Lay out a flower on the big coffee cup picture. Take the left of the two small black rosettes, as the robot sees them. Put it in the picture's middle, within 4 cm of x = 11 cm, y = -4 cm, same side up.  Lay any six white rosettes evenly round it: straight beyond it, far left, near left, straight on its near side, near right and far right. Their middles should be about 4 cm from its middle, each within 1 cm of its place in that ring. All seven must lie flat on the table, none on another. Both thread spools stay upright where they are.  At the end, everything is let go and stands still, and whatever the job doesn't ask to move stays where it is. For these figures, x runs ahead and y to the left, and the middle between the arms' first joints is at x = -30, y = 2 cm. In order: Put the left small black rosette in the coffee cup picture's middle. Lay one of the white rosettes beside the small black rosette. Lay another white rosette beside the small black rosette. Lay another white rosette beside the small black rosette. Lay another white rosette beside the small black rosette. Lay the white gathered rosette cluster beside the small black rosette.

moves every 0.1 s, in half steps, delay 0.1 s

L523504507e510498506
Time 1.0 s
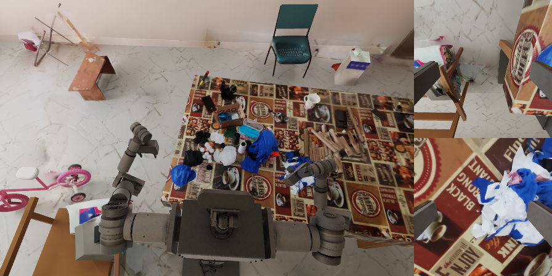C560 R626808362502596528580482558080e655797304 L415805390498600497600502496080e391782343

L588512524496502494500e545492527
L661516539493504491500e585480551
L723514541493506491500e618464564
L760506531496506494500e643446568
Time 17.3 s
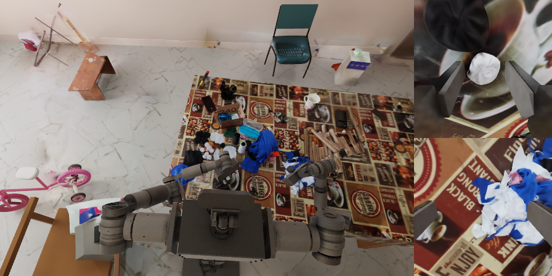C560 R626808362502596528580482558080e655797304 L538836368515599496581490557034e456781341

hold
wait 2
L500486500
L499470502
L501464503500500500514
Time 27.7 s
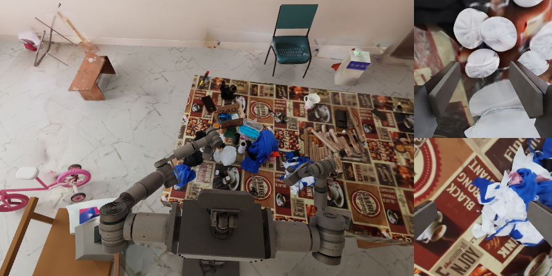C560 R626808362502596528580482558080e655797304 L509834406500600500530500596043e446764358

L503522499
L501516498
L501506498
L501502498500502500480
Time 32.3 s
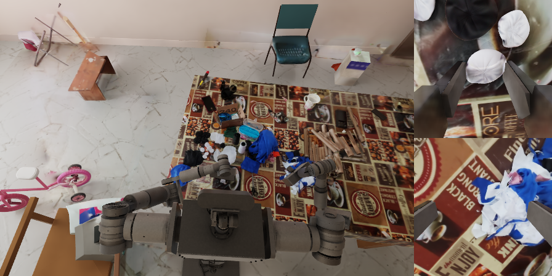C560 R626808362502596528580482558080e655797304 L530834362507600497597492479032e454784339

L498514499e504516480
L502508494
L503502499501500498514
L500502500501500498507
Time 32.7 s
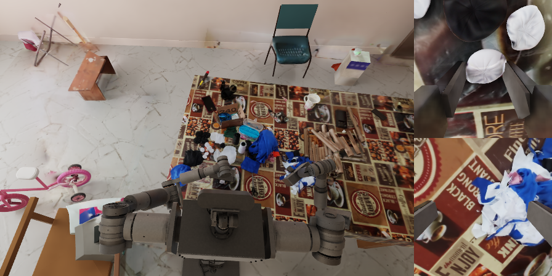C560 R626808362502596528580482558080e655797304 L529836362507600497598493479040e454786337

hold
hold
hold
hold
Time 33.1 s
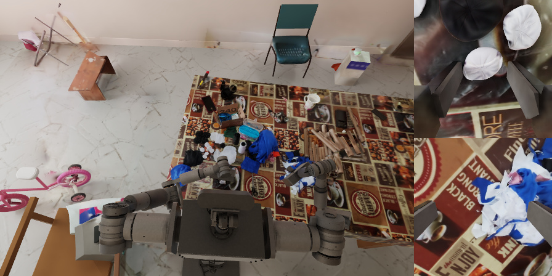C560 R626808362502596528580482558080e655797304 L530836362507600497597492479039e454786337

hold
L499484502
L501470503
L503450503500500500508
L502432501500500500508
L504456502
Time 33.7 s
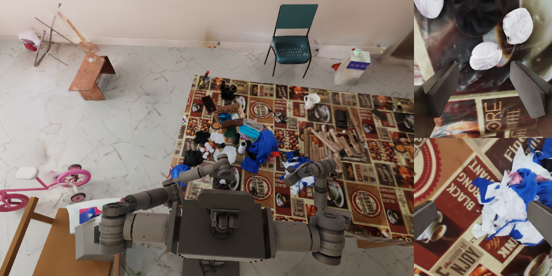C560 R626808362502596528580482558080e655797304 L528828362506600496598493479046e455784339

L504488502
hold
hold
L496504514501500503500e498494506
L483514551502502505500e491484522
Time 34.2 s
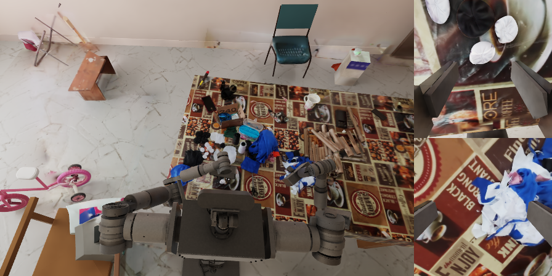C560 R626808362502596528580482558080e655797304 L529826363507600497597493479046e456782340

L462524597501502507500e479470539
L441528636501500507500e471454553
L418526661502500510500e464442561
L401514669503498508500e463434563
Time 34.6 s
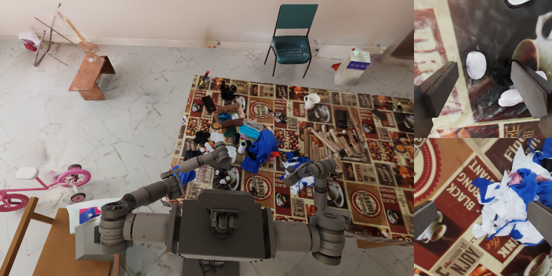C560 R626808362502596528580482558080e655797304 L521831384503600497597497476046e452775348

L398502661503494503500e463432558
L398494640503494503500e467436549
L417486606504496502500e475448535
L447490565e483468521
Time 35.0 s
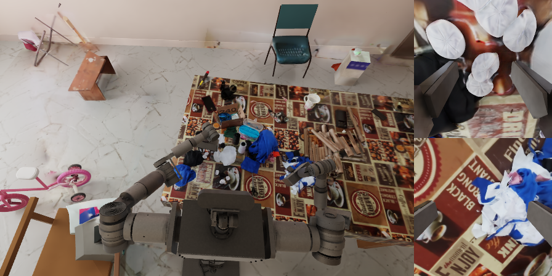C560 R626808362502596528580482558080e655797304 L499832417500600500597500477046e446762359

L478494526e494486508
L496498505
hold
hold
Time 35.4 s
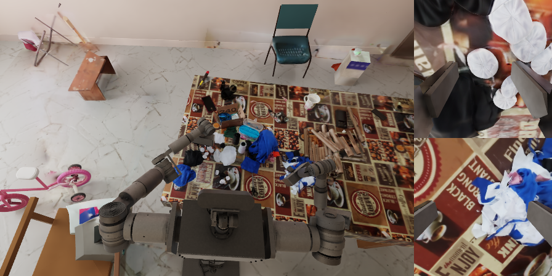C560 R626808362502596528580482558080e655797304 L497832421500600500598500478046e444759361

hold
L497512501500494500493
L496524500500490500493
L496524498498490499500
L499524497
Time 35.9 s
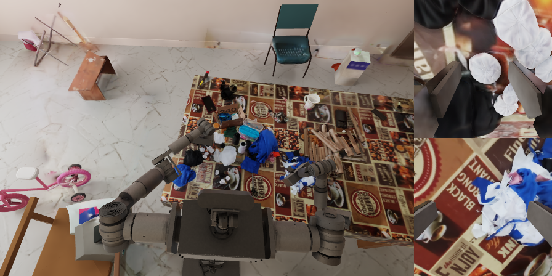C560 R626808362502596528580482558080e655797304 L496834422500600500599500483041e444760361

L502524496e491498505
L500516496e489494506
L492504503
L497502501
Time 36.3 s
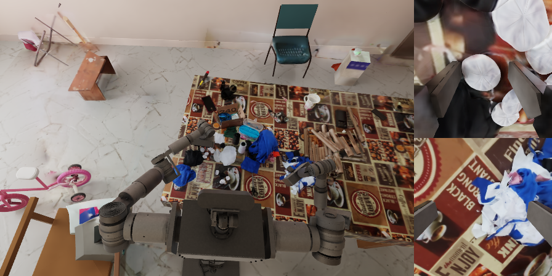C560 R626808362502596528580482558080e655797304 L497837421501600500599499484041e443759361

L497502501500500500481
L500502500500500500481
L500502500500500500491
L500502500500500500491
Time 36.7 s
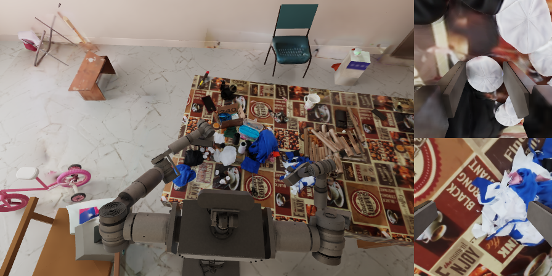C560 R626808362502596528580482558080e655797304 L496837421501600500599499484031e443759361

L500500500500500500491
L499490502
L498478504
L498454504
L498434504
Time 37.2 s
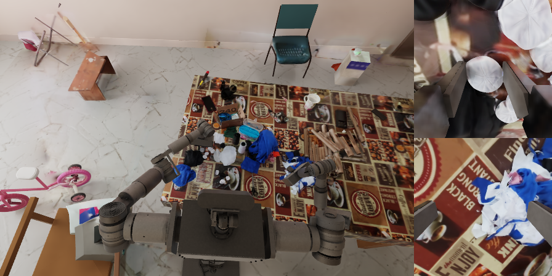C560 R626808362502596528580482558080e655797304 L496835421500600499599500484030e443759362

L500458504
L501490503
hold
hold
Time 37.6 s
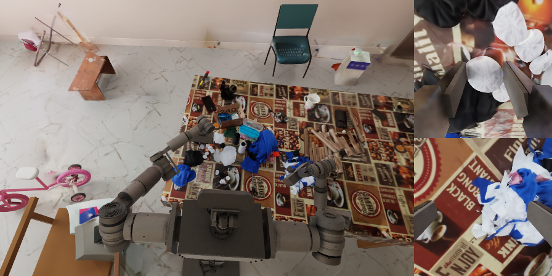C560 R626808362502596528580482558080e655797304 L496827422500600500599500484030e443757362

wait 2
L527506483503510499490e507510494
L594518431504532495490e525538476
L663526364507554488490e547564455
L700520311507566479490e556576439
L681508300503562477490e553566440
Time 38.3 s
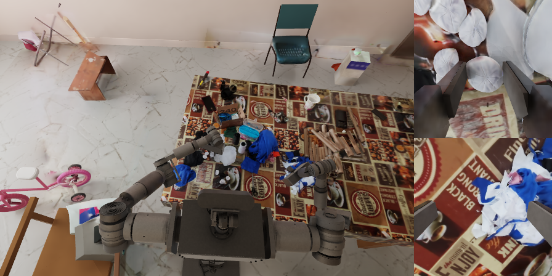C560 R626808362502596528580482558080e655797304 L524831397509600504587494452030e448766356

L617498356501540483490e537542457
L546498437500516494490e517516481
L510500487
hold
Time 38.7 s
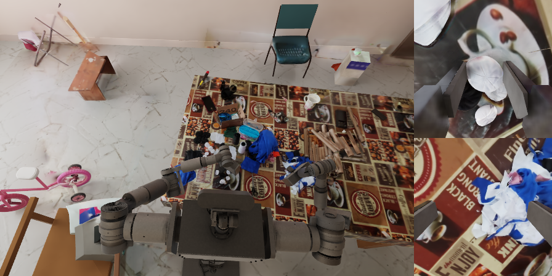C560 R626808362502596528580482558080e655797304 L540831378517598502576487436030e454773349

hold
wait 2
L501510498
L501520498
L499518497
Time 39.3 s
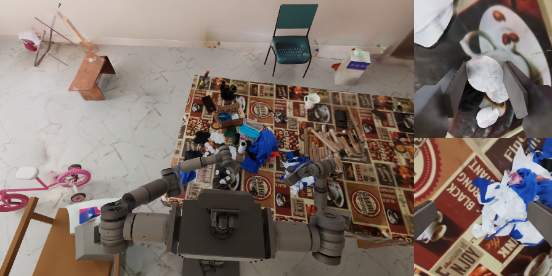C560 R626808362502596528580482558080e655797304 L540831379518598502576488437030e454773349

L499516497e510524476
L501516498e514526471
L506512492
L503506497
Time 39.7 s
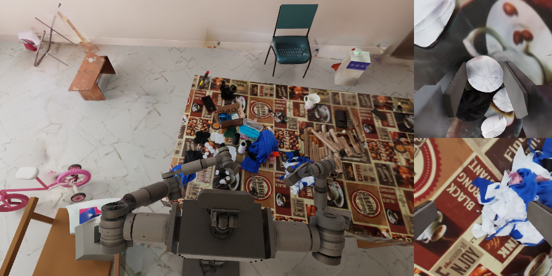C560 R626808362502596528580482558080e655797304 L539835379517599502576488437030e455776346

L500506500
L500504500500500500514
L501502498500500500506e506506492
Le506506492
